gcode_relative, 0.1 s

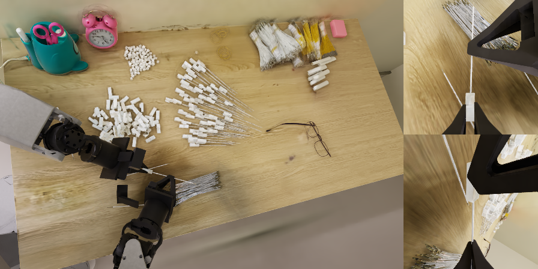R 537 -173 38, 81 32 -50, 35 43 83, 1. L 501 -108 30, 46 -67 -59, -82 -57 0, 8. Camera 407 -173 776, 35 5 -94, 72 -65 24

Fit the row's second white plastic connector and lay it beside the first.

T1 G91 G1 X-1.6 Y1.9 Z-0.6 A0.1 B0.1 C0.2 S14.5
T2 G91 G1 X0.9 Y-0.3 Z1.1 A0.0 B0.0 C0.0 S0.0
